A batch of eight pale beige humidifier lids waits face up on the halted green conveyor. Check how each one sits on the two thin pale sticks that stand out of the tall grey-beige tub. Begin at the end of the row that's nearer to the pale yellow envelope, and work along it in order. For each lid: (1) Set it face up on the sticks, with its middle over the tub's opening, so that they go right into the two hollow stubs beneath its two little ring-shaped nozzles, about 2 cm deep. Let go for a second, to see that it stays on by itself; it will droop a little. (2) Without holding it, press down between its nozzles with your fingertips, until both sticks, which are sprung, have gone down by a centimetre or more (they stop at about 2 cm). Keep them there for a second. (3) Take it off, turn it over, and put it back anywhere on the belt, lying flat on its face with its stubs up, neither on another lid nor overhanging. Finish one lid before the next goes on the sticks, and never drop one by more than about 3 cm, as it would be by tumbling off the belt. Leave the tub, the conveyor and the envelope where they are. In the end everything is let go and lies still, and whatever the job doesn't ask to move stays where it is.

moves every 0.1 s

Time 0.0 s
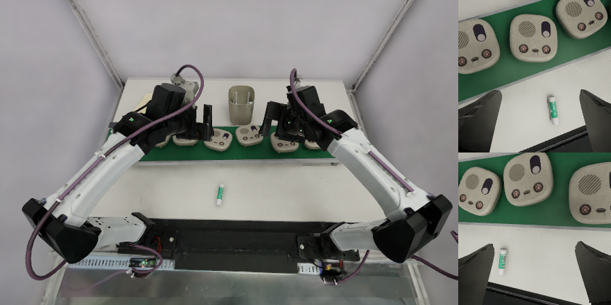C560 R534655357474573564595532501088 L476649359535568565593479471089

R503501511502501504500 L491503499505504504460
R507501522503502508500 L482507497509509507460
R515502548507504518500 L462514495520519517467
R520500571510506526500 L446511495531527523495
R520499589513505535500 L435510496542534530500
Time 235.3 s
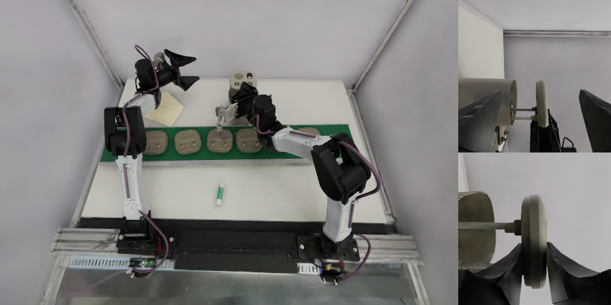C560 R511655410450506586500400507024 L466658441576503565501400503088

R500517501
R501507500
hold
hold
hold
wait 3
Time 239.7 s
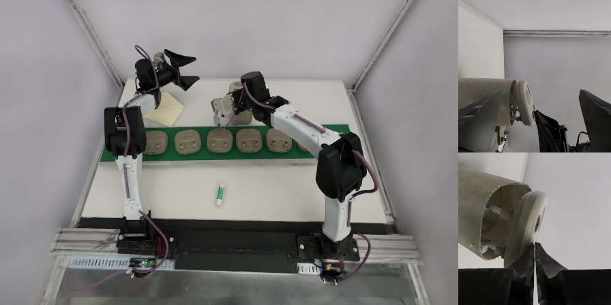C560 R511659409458551575477414545000 L466658441576503565501400503088

R513584483475498488500
R513584483475498488500
R513583483475498488500
R513583483475498488500
R513583482475498488500
R513583483475498488500
R513583483475498488500
R513583483475498488500
R513583483475498488500
R513583483475498488500
R512571485478498489500
R511560487481498491500
R508531492489498494500
R506502496496498498500
R503476501503498501500
R501452505509498504500
R502438503509498504500
R502426500508499504500
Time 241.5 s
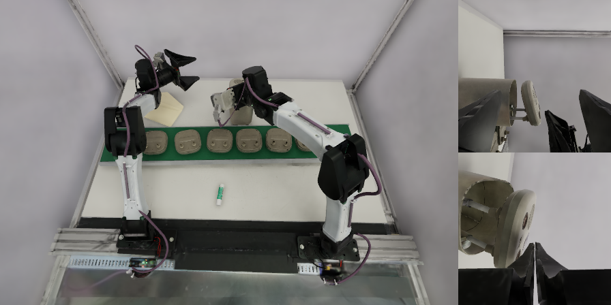C560 R510649409456545578480411540000 L466658441576503565501400503088

R503441475511503508500
R503463452514507511500
R503511450513511511540
R495536465514512511540
R495545493513514510540
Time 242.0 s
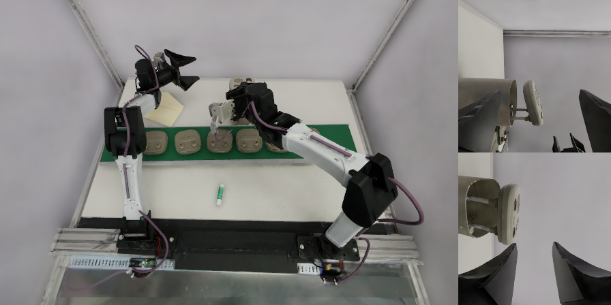C560 R510644392457530585490405528039 L466658441576503565501400503088

R501550509510515508513
R504530520508512506509
R502518523507508505500
R500512524504504503500
R499513523502502502500
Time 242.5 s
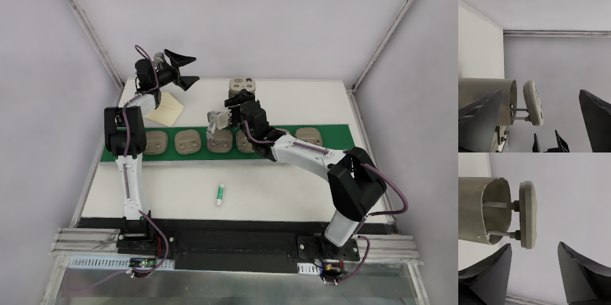C560 R510652395464520591499402521050 L466658441576503565501400503088

R500514520
R500513518
R499508514
R497506512
R497507512
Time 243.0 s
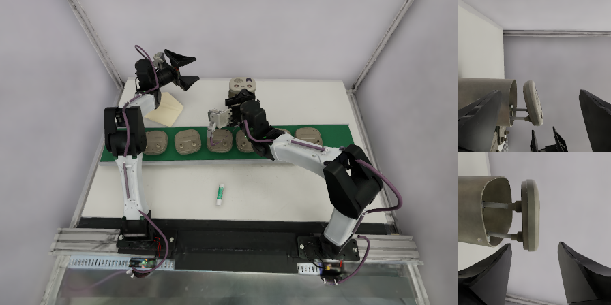C560 R511654397465520592499402521050 L466658441576503565501400503088

R498508511
R498510516
R499510518
R498507521
R497505521
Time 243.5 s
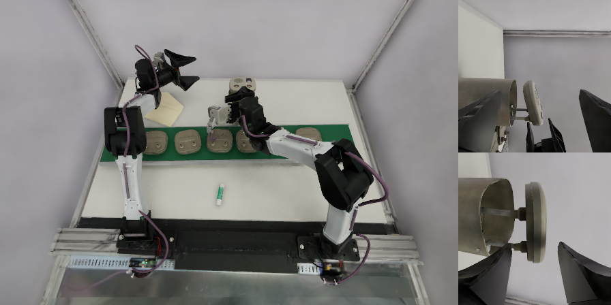C560 R511657403467520592500402521050 L466658441576503565501400503088

R497504521
R496504520
R497504513
R497502507
R497502501500498499462
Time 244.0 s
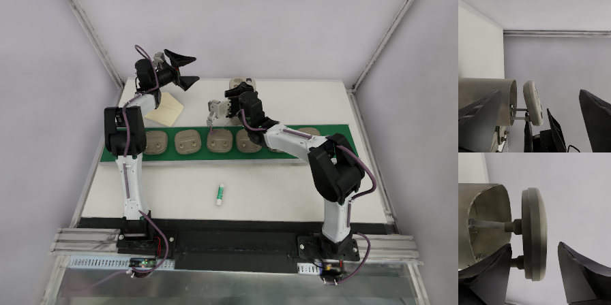C560 R511658409467520592501402521045 L466658441576503565501400503088

R497501500500498499462
R498501500500498499471
R498501500500498498489
R498501500500498498489
R498501500500498498489
hold
R498501500
R498493499502499501490
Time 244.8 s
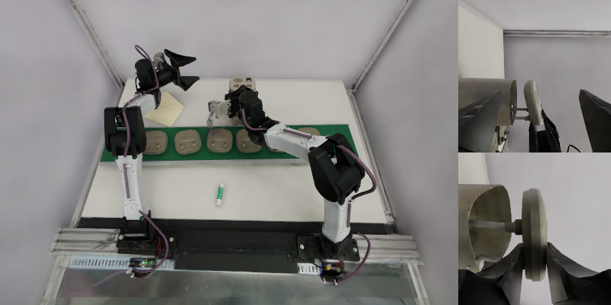C560 R510658409466520592500402521023 L466658441576503565501400503088

R499484499504499503490
R499471498508499505490
R499459498511499508490
R500453497513499508490
R500447497514500508490
R500448497514500507490
R501449496513500507490
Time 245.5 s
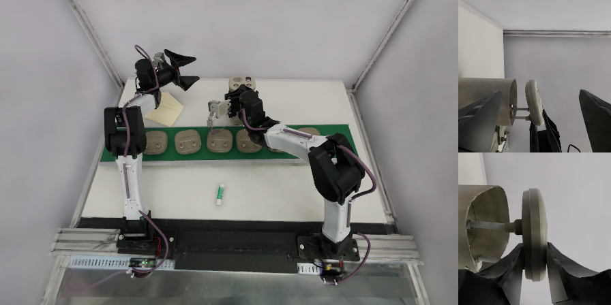C560 R510657409465519592499402520023 L466658441576503565501400503088

R501450496513500508490
R501450496513500508490
R501450496513500508490
R501451496513500508490
R502453496512500508490
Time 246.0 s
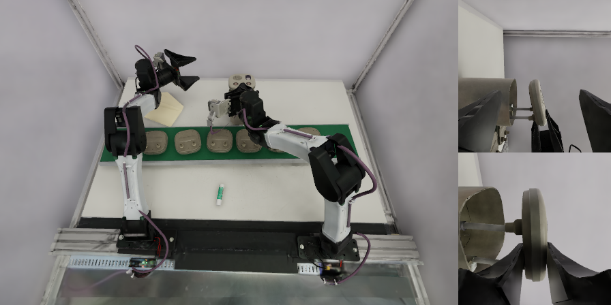C560 R510654410464515592501401516023 L466658441576503565501400503088

R502458496510501507490
R502470497507501506490
R501491499502501502490
R500510502497501499490
R500522503494501497490
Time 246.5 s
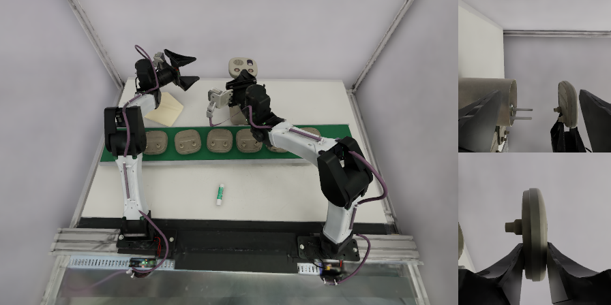C560 R510639409463500593509400504023 L466658441576503565501400503088

R499522502494501497490
R499521502494501497490
R499519502495501497490
R500517503496501498490
R500514503497501499490
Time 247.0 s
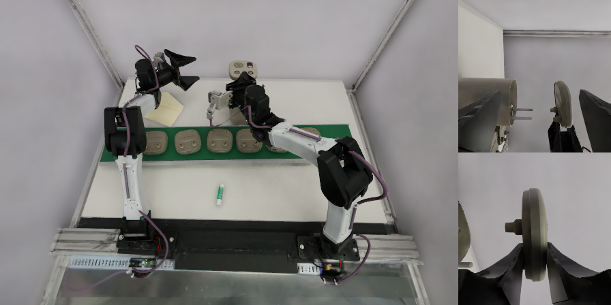C560 R510642409463504593507400507023 L466658441576503565501400503088

R500511503
R500507502
R500502500
R500498500
R500497499
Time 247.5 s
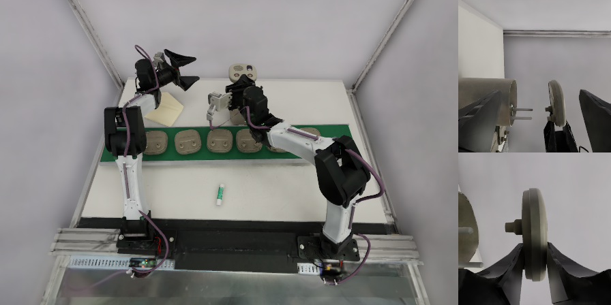C560 R510645409464507593506401509023 L466658441576503565501400503088

R501497500
R510494495497503508490
R520490491493505515490
R541484480486511532490
R560476470480517546490
R580469462478523559490
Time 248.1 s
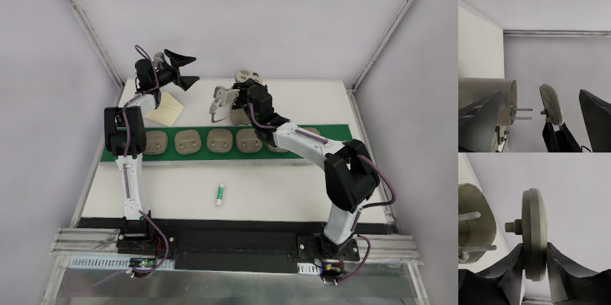C560 R518645405470512595533408522023 L466658441576503565501400503088

R589468459478528567490
R589485458478531570490
R583507457477530571490
R578527458478530571490
R575538457479531571490
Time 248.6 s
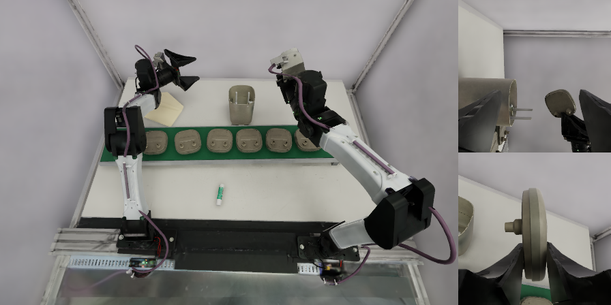C560 R552634392497518598595468508023 L466658441576503565501400503088

R572541457484533571490
R568538457489533572490
R564541457494534572490
R562543458498535572490
R560549459502537571490
